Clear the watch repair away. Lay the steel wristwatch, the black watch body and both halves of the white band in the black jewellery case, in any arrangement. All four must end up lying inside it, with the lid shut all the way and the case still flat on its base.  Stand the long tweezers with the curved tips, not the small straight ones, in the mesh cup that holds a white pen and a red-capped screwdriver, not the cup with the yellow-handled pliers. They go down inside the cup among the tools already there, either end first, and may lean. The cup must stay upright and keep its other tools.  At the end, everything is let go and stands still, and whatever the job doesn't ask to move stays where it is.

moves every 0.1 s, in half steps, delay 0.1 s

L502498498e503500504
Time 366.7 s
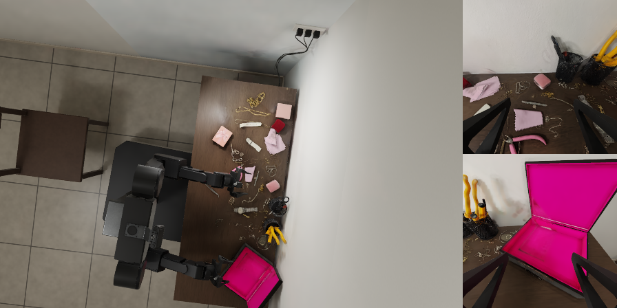C592 R508969085592536483481503402099e392981095 L531970197592537485483501401099e418981228

R499504504 L508496486498504500500e514498511
R499504504 L513488473495512497500e527494525
R498504502 L521478461495518495500e547488542
R500504502 L528472456495522495500e563482553
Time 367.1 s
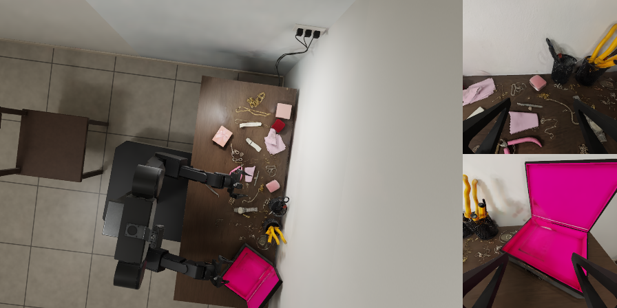C592 R508969085592536483481503402099e392981095 L531968193591535479478498402099e421980231

R501504504 L529476448495526497500e573474563
R498504502 L525484448496526501500e581464572
L521492451499528504500e587452579
L517502460502528508500e587440583
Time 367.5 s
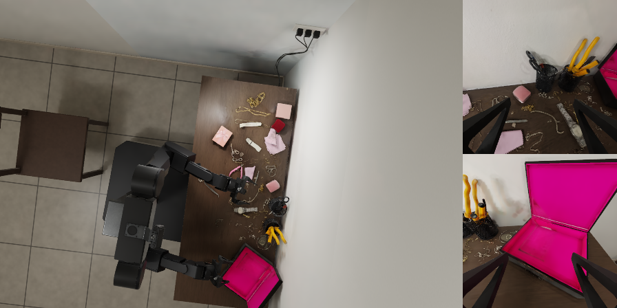C592 R508969085592536483481503402099e392981095 L535963183586531460461491408099e434974244

L516516477505524513500e586428585
L511532496510520519500e582416586
L510546519512516522500e576404585
L511556547517508527500e565396583
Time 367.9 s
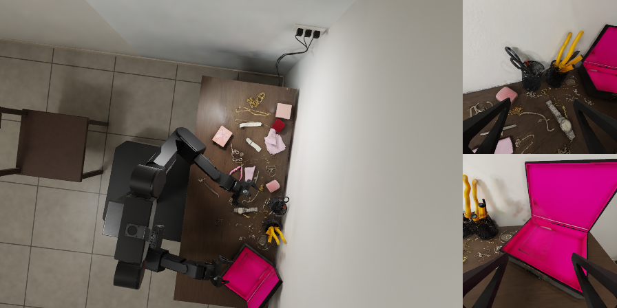C592 R508969085592536483481503402099e392981095 L536965178575539446447485417099e449960260

L511566579522500530500e556388579
L510568604523492532500e545382575
L508568635525482534500e530378570
L504562658527476534500e518378564
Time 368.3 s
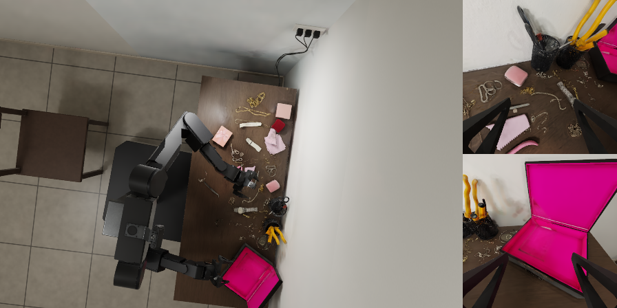C592 R508969085592536483481503402099e392981095 L536977192563559450452481415099e459938275

L497554676526470532500e505382558
L490544691526464530500e493386550
L481532697526460528500e484394544
L472520695523460524500e477404537
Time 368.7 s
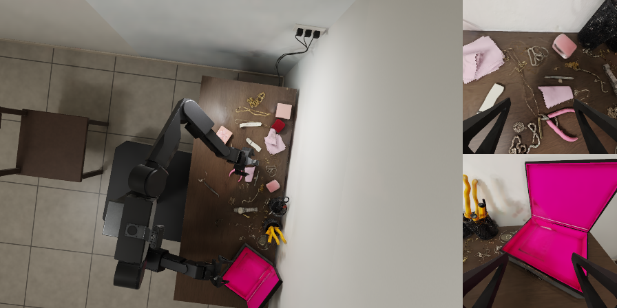C592 R508969085592536483481503402099e392981095 L533987224555579473475484404099e459916286

L466510682520460521500e472416532
L459504667520460519500e470428524
L458498642515464515500e473440519
L463496615511472512500e476452515
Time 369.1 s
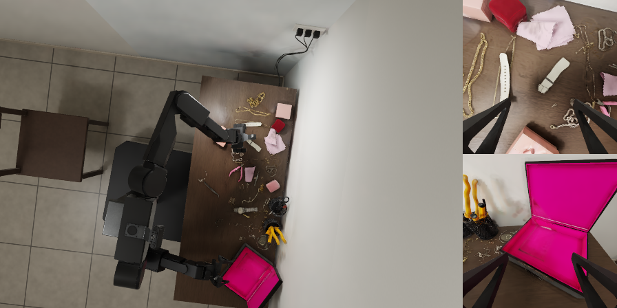C592 R508969085592536483481503402099e392981095 L524989259546589498506494400099e454900293

L471496591510478508500e481464510
L483496560507484505500e489480506
L495496527502494502500e494492503
L500498512
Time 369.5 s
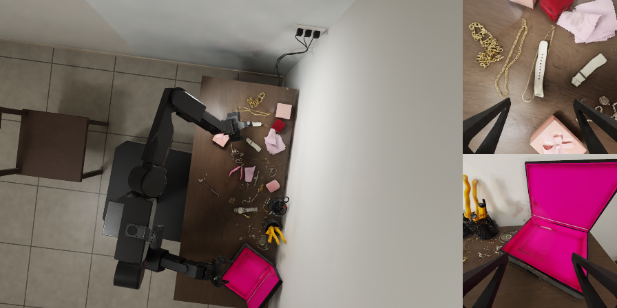C592 R508969085592536483481503402099e392981095 L520989270542591505516499401099e451894294

L498500513
L501500514
L501500514
L501500514
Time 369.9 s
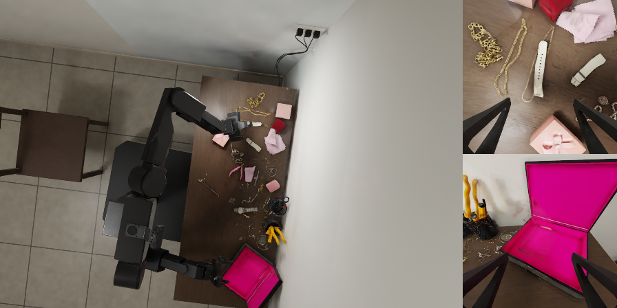C592 R508969085592536483481503402099e392981095 L520989270542590505516498401099e451894294

L500498512
L499500506
L499500504
hold
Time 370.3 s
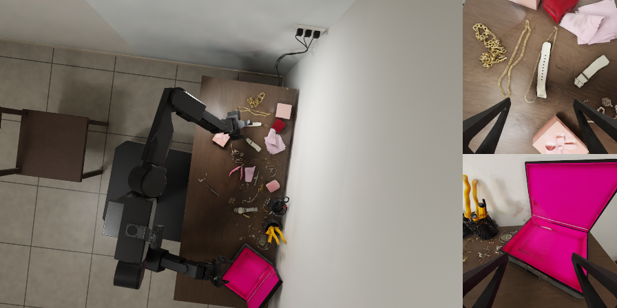C592 R508969085592536483481503402099e392981095 L520989271542590506517499401099e450894294

hold
R505500507e506500499
R516502521506498501500e518500499
R534500550513492504500e540502496
R554500577518488507500e564500494
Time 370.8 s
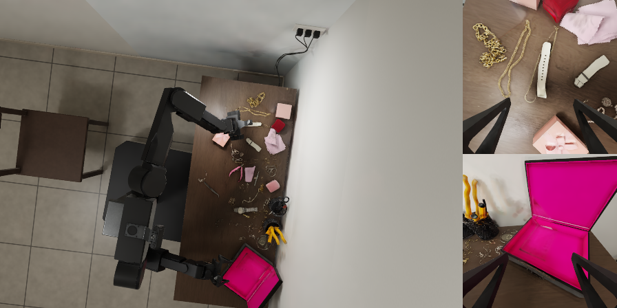C592 R509970088591539486482506402099e396981094 L520989272542590506517499401099e450894294

R570494600520486506500e586498492
R573498624522482510500e598494491
R568506644521478516500e607488496
R561506657518476521500e616482498
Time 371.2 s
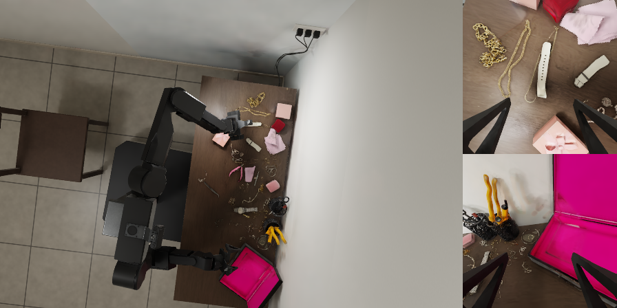C592 R521971108588548500489520403099e411979092 L520989272542590506517499401099e450894294

R550506665515474524500e625472502
R537510668509474527500e627464504
R520518657502476530500e625456506
R505524642494476534500e622448509
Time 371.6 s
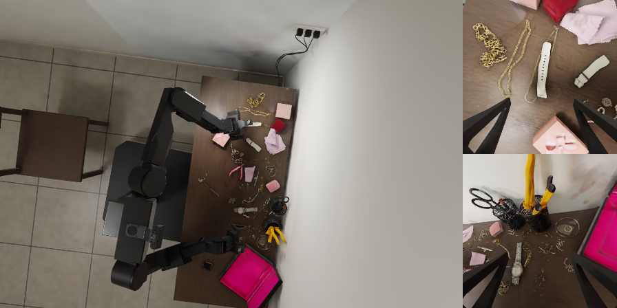C592 R527974138575564517498528404099e433973091 L520989272542590506517499401099e450894294

R493528620488480533500e616440510
R488532594481486530500e608436512
R485534568477490527500e598434514
R484534546476494525500e587436516
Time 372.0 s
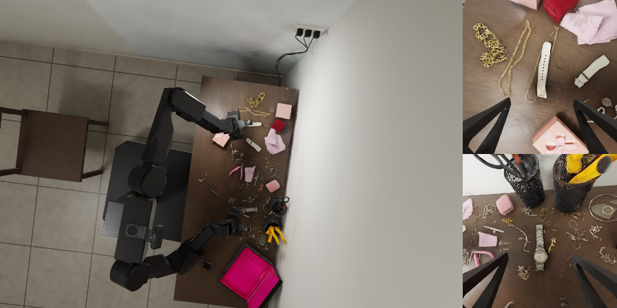C592 R523982156555582517501520402099e453962092 L520989272542590506517499401099e450894294

R486530525476498521500e574438514
R492524510476502515500e562444515
R496518503480502510500e550452515
R500510500483500507500e537462511
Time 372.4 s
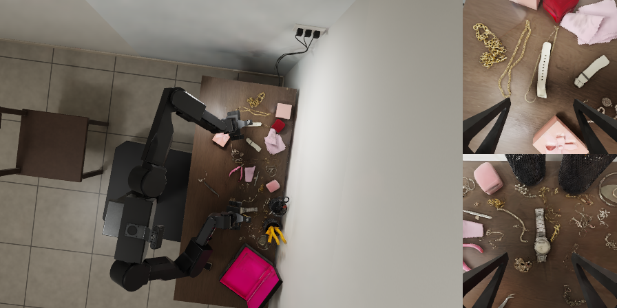C592 R520987157544589505497507400099e463953093 L520989272542590506517499401099e450894294

R504502499489500504500e524474510
R505496505e514486510
R504494509
R504494511
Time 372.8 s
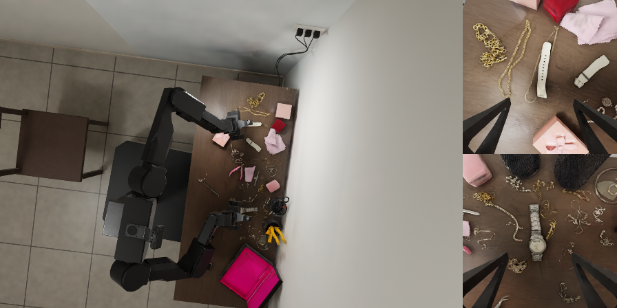C592 R519989156541591499496501400099e467949094 L520989272542590506517499401099e450894294

R504494511
R506492511
R505494507
R505496503
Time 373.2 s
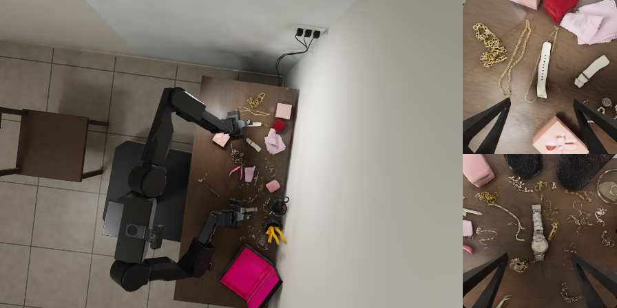C592 R520989157542591499497500400099e468949095 L520989272542590506517499401099e450894294

hold
hold
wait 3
R500508500502500498495 L502508500502498500495
R502518500502500498495 L504518501502498500495
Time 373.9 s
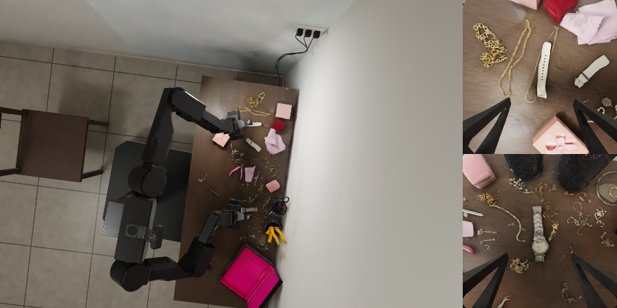C592 R521988157543590499497500400098e468949095 L520989272542590507517500402097e451894294

R502530500500500502492 L505532495500500500492
R496544499501502504492e491512504 L505542493498500502492
R498544498503504504492e491512504 L501554484497500505492
R503538495500502500492 L499554486499500504492
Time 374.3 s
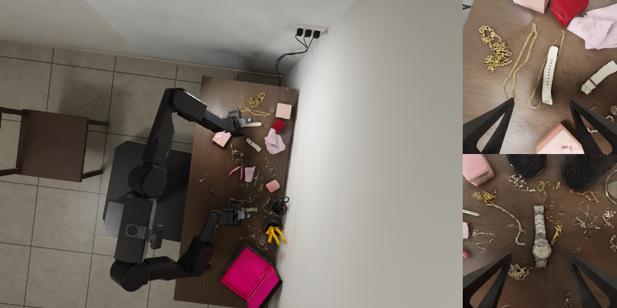C592 R522993158543590500498501400087e467950096 L523992274544590509520500402086e452896294

R499540496500502502492 L496548491499500504492
R492542500501502506492 L496542491499500504492
R496530499501502504492 L496534489499500504492
R500520498502502502492 L495528485498502502492
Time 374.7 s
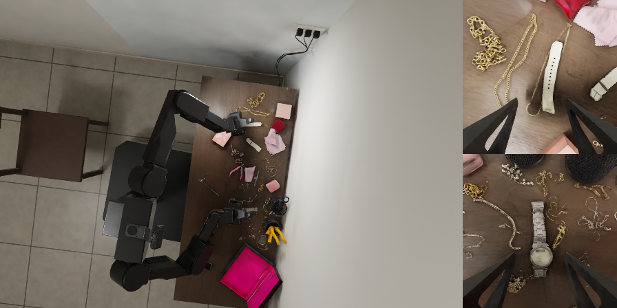C592 R522999158543590499499499400075e465952097 L523997275543590510521500402074e454899292

R498514498502502502492 L493522485498502502492
R494512499503504504492 L491518485499502504492
R496508499502502502492 L493516485499502504492
R496506501502502502493 L493516483498504502492
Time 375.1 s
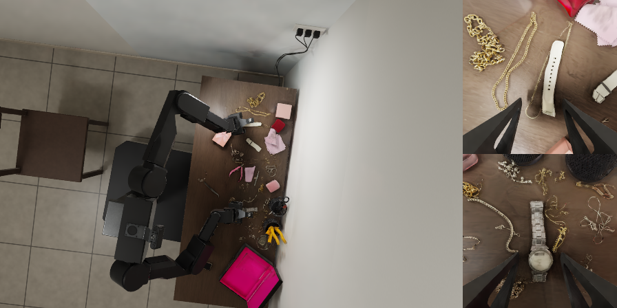C592 R523999157543590499499499400063e465953097 L524998275543590510521500402062e455900292

R494506499502502502492 L495516483498504502492
R494506499502502502492 L494514489498502502492
R496506499502502502492 L498506492498502500492
R500502498500502500492 L498502500500500500492
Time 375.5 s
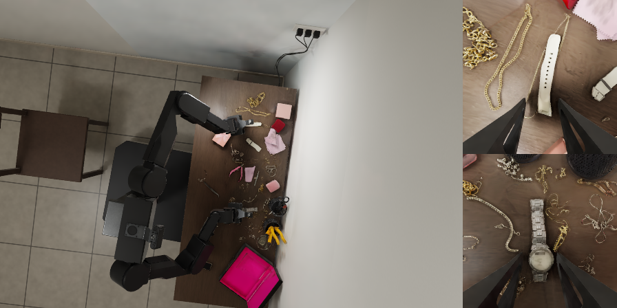C592 R522999158543590499498500400051e464954097 L523999273542590508520500402049e455901292

R500500498500500500492 L498500502500500500492
R500500500500500500492 L500500500500500500492
R500500500500500500492 L500500502500500500492
R500500500500500500492 L500500500500500500492
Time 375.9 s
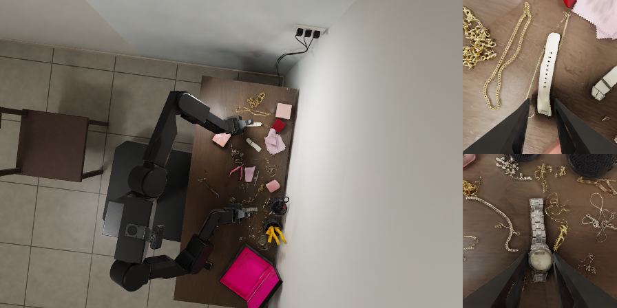C592 R522999157542591499498500400037e464954097 L523999273542590508520500402035e455901292

R500500500500500500492 L500500502500500500492
R500500500500500500495 L500500500500500500492
R500500500500500500495 L500500502500500500492
R500500500500500500506 L500500500500500500492
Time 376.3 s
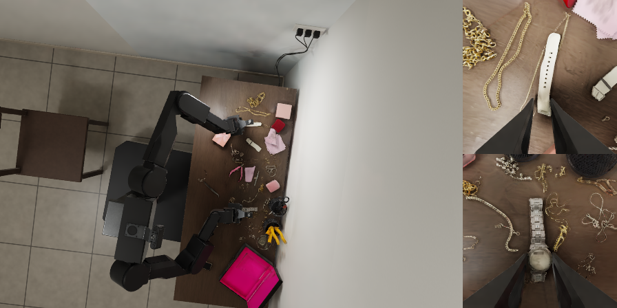C592 R522999157542591499498500400037e464954097 L523999273542590508520500402022e455901292

L500498502502500500492
L500500498500500500492
L500500498500500500492
L500500498500500500495
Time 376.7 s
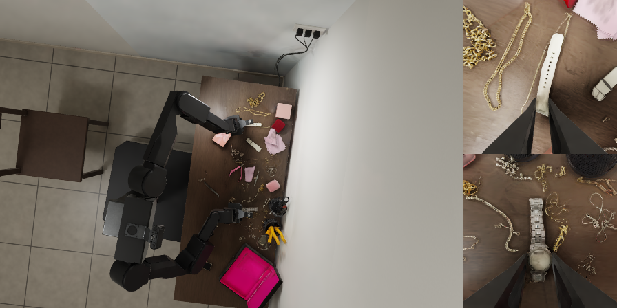C592 R522999157542591499498500400037e464954097 L523999273542590508520500402018e455901292

L500500498500500500495
R496480499 L495478497500500500506
R492458500 L491458496
R490436502 L492434491
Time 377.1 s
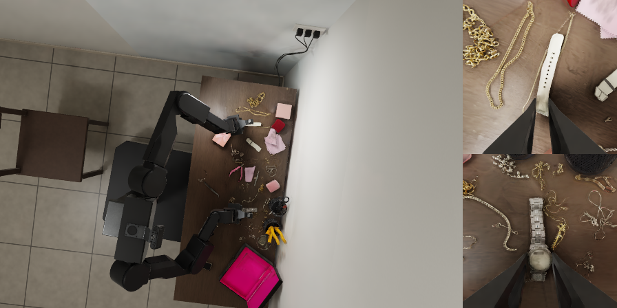C592 R520999157539592499495501400037e465952097 L521999272540591509520500402018e454900292

R498416502500494492500 L494418501
R501430496498494492500 L506422501499500494500
R498454492499496494500e529458482 L511438496498502492500
R499478494e520472488 L511464494499502494500
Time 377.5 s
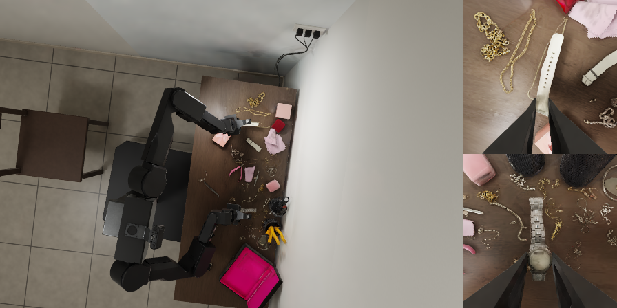C592 R519990159541591500496502400037e469948096 L518991273539591509520501402018e451895294

R502486491497496496500 L512474498
R504492491 L515478503
R504494491 L515478503
R504494489 L515478503
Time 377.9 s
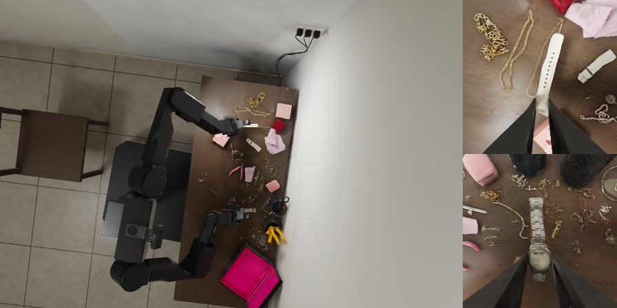C592 R518988159540591501497502400037e471945095 L518989272540591508519500402018e450893294

R504494489 L511482504
R503494493 L505492503
R502494498
hold
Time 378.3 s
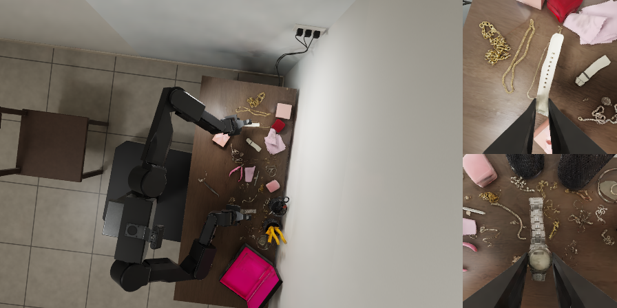C592 R519988158541591500497502400037e471945094 L519987272541591508520500402018e450893295

hold
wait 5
R500490478500506500500 L501488484500506500500
R499478453500512500500 L502478469500512500500
R500470427498516498500 L503474451498518500500
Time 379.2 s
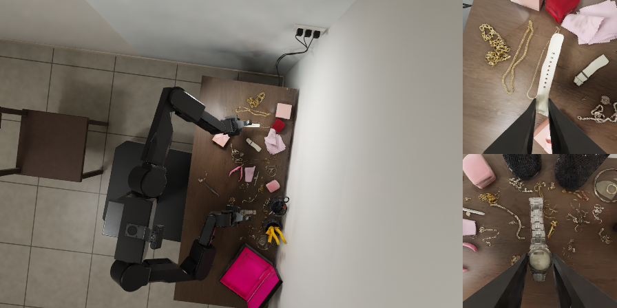C592 R519986155541591499494502400037e471944092 L519986271542591508517501401018e450892295

R498470417500520498500 L503476442498522500500
R494478405500522498500 L504478434498524500500
R492484396500524500500e490466425 L502480426498526500500
R493492387500524500500e481470420 L503486412496528501500
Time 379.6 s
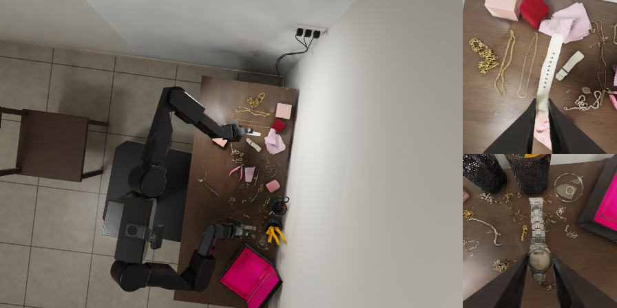C592 R518982137541591492478501402037e470938080 L520980262542591503503502400018e450892295

R496492385500524498500 L503490402496530501500
R492500385502526502500 L505500389494534501500
R490504386502526502500 L503506387494534503500
R487508382502528502500 L500510396496532503500
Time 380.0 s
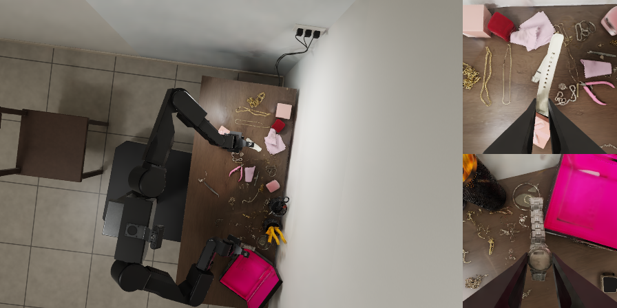C592 R518980111540590482460500408037e463934063 L522976244543590494481502402018e454895293

R485510383505530503500 L498512394496532503500
R488510386505530503500 L498510394497534505500
R490508386502530502500 L500510394497534505500
R490522394502530502500 L502510396498532502500
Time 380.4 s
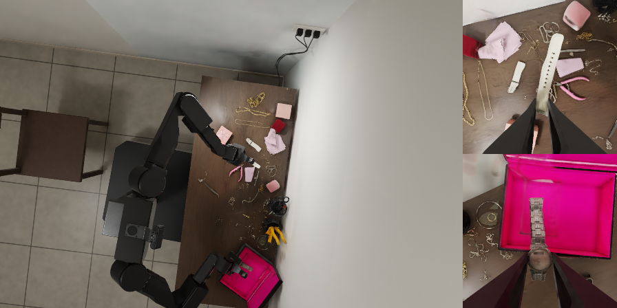C592 R516980091537590477446501416037e454935053 L523976229540590485462502407018e461900289

R490534396503530504500 L501512398498532502500
R490552414503528506500 L498510396496532503500
R490558427501526504500 L501510402498530502500
R491562453503520506500 L504510404500530502500
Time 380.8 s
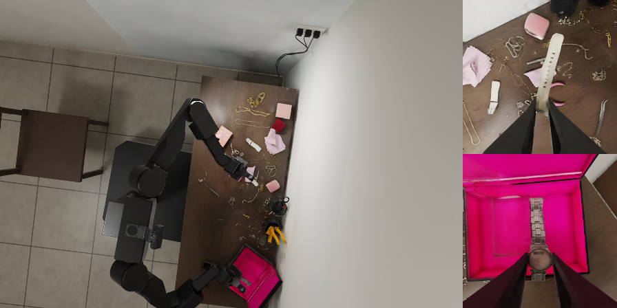C592 R516985072534590471432502427037e445939048 L523976208535590475440501420018e471905282

R490564471503514506500 L506512403500528502500
R494554491503510506500 L507512407500524502500
R496546509507506505500 L505512407501522504500
R498532513505502503500 L507512407500516502500
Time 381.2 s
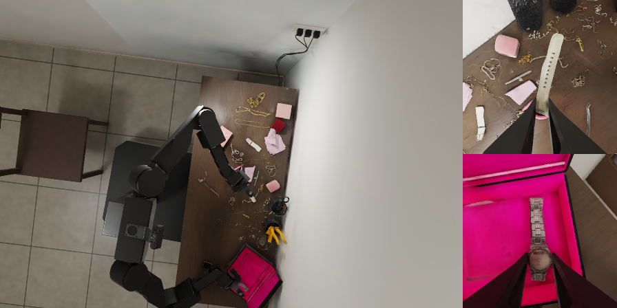C592 R515992067531590468428500431037e441944049 L524976192530590470428501430018e479909274

R495526507505502503500 L508512405500512502500
R495520505e489526516 L504514404500508502500
R495518507505504503500e489526518 L504514405500506502500
R494522511507504503516 L502514404
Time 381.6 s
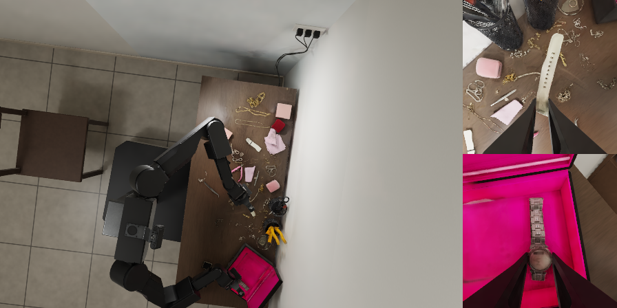C592 R515993067532589468428501430037e440946051 L525977175528590467424500436018e489914262

R494520513505502505516 L504514405500500502500
R494518509505502505512 L506512403
R497514507 L502512404500500502500
R497510505 L504512405502498502500
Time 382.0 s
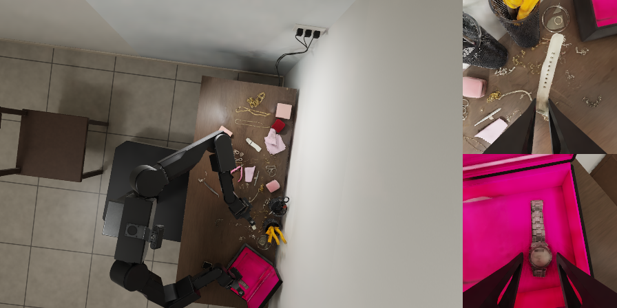C592 R515995068530590470428501431051e439948052 L527978156528590467424499435018e497918245

R496506503e492516510 L504512405502498502500
R500478500e502498498 L504512404
R498460502 L504512405502498500500
R498442498495492495500 L507514407502496500500
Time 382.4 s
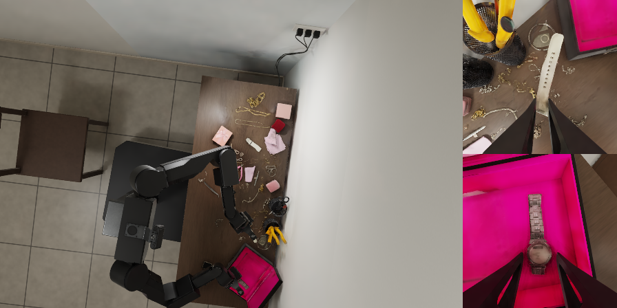C592 R513995069527592472426501433051e439949052 L528978140528590467425499434018e501920230

R497430493489482488500 L502514406
R473436495491476487500 L504514405502496502500
R458438502492474489500 L505512407
R439438510490468490500 L503512410
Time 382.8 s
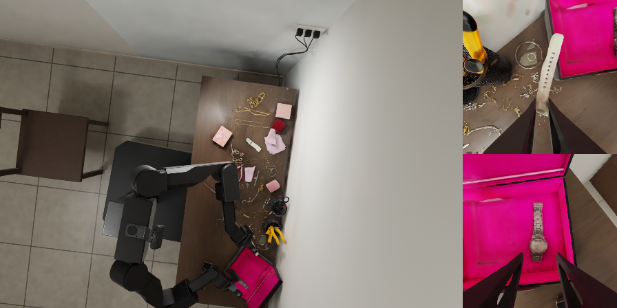C592 R510983069536589472434503425051e435943045 L529979121530590468427500432018e503922211

R426440516489464488500 L504512416502496502500
R418446518492466489500 L502514426503494504500
R420452519492468489500e436464453 L499512431
R434462517492472491500e446468464 L499510443
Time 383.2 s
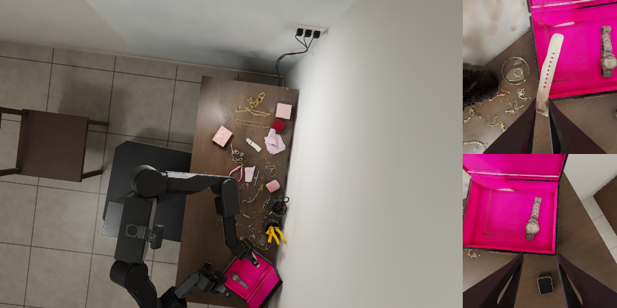C592 R499975071546585475448503415051e426939038 L530980108530590469428500430018e503922197

R440474516495476495500 L501508453
R455486511495482495500 L499508465
R465490507497488496500 L497508472
R482488501498494498500 L494508481
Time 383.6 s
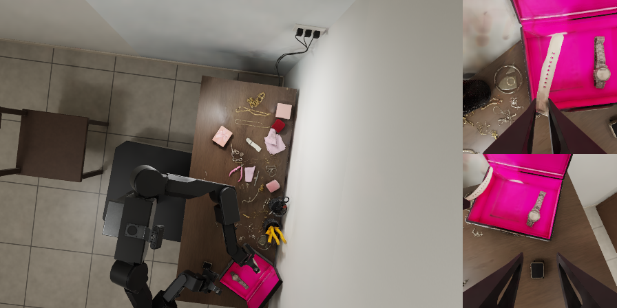C592 R489973074552583479461501408051e417936034 L531980101530591470429500430017e502921189

R491486498 L493506485
R497486496 L492504489
R497486496 L490504490
R497488496 L489504488
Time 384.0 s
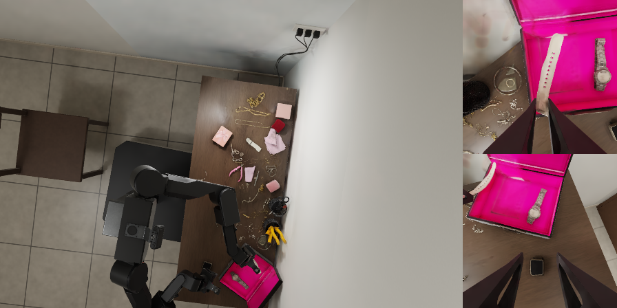C592 R488973074552583480462501408051e416936033 L532981101530591470429500429017e501921187

R497488494 L489504488
R499490496 L492504491
R500494498 L493504497
L498504500
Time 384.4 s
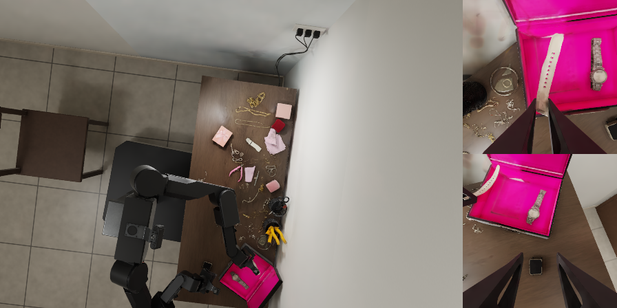C592 R487972074553582479462501407051e415935033 L531981099529591470429500430017e501921186

R502496498
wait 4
L501512496500492500500
L502524491500486500500
L499540486500486500500
L494552489500486502500
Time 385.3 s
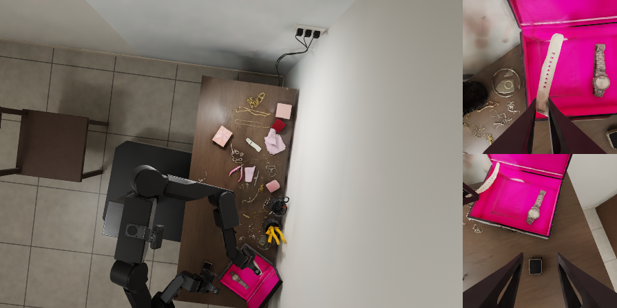C592 R487972073553582479462500407051e415935033 L533981098533590471433500426017e500921184

L491560498501488504500
L496554503501490504500
L499542504501494504500
L497534505
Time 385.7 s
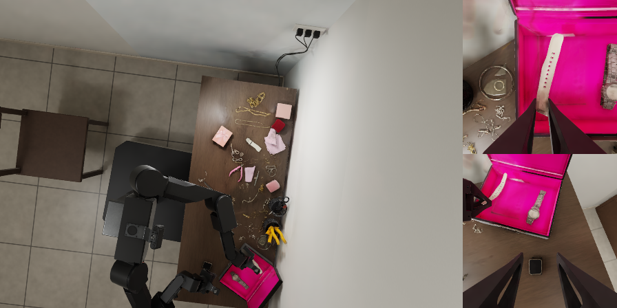C592 R487972073553582479462500407051e415935032 L533990096534590473438500421017e497926179

L494524503
L492520502
L492514500
L490512500
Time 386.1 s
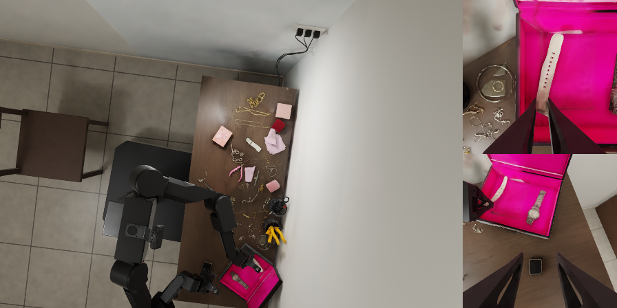C592 R487972073553582479462500407051e415935032 L533992097534590474439500421017e496927179

L490512500500500502514
L490512502500500502513
L492510500500500502509
L496504501
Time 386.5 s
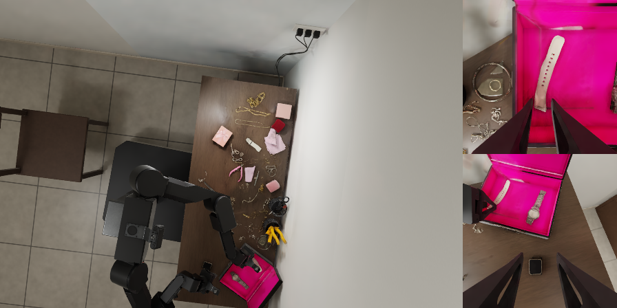C592 R487972073553582479462500407051e415935032 L532994097533591474439500421029e496927178

hold
hold
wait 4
L500478500
L500456500
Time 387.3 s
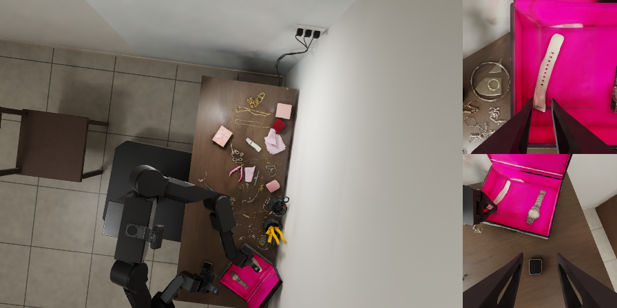C592 R487972073553582479462500407051e415935032 L532994097533591475439500420029e496927179

L504440511497506496500
L512430522497512494500
L526436560499514494500
L526444581499514494500
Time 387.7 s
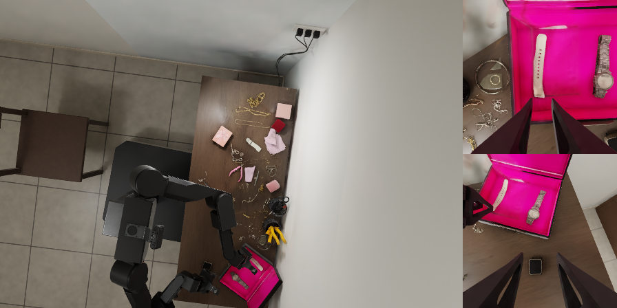C592 R487972073553582479462500407051e415935032 L529986098530591472435498424029e498925184

L515452599497518494500
L506458607497520494500
L505470619497522496500
L503480624499522496500
